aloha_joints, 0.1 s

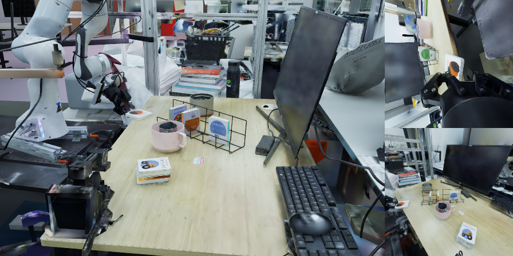R joints 63 31 19 -137 -71 107 78, 225 315 14, 76 -40 -51, -47 20 -86, 57. Camera 807 -1153 569, -17 91 -38, 98 18 0
[1.095, 0.546, 0.328, -2.400, -1.243, 1.868, 1.355, 0.64]

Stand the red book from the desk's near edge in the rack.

[1.085, 0.568, 0.292, -2.403, -1.295, 1.890, 1.400, 0.64]
